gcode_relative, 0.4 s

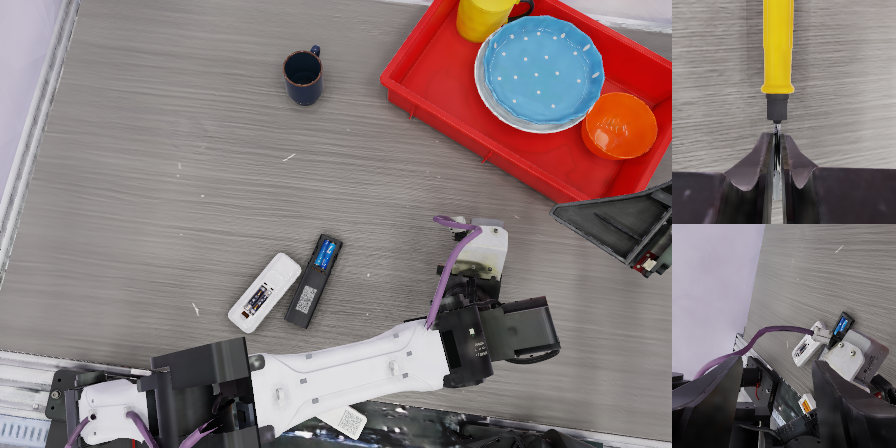R 287 -218 310, 56 77 -31, 22 -49 -84, 44. L 222 -184 54, 56 -18 -81, -5 -98 19, 3. Camera 145 1 756, 22 2 -98, 13 -99 0

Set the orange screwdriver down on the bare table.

T1 G91 G1 X0.0 Y0.0 Z0.0 A0.0 B0.0 C0.0 S43.8
T2 G91 G1 X3.0 Y4.0 Z18.6 A-2.2 B-0.9 C-3.0 S0.0
